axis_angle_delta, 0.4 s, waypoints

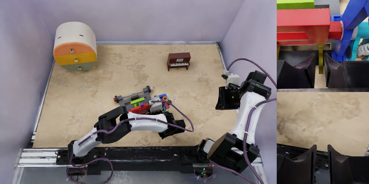R 195 -377 182, 40 17 -90, 11 -98 -14, 22. L 209 -60 47, 80 29 -53, 34 -94 -1, 17. Camera -162 13 966, 49 -1 -87, -1 -100 0

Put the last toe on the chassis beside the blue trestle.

right position: 7.8 2.3 0.1; rotation: -0.01 -0.23 0.97 22.3; gripper: 2.1
left position: -3.4 -0.9 1.4; rotation: -0.34 0.80 -0.49 2.2; gripper: 1.6
